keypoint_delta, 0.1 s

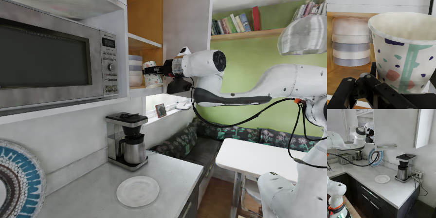R -64 -21 770, -72 9 68, -68 4 -73, 71. Camera 613, 0 20 98, 100 -1 0

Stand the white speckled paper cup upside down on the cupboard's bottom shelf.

R498500502498500497504499504
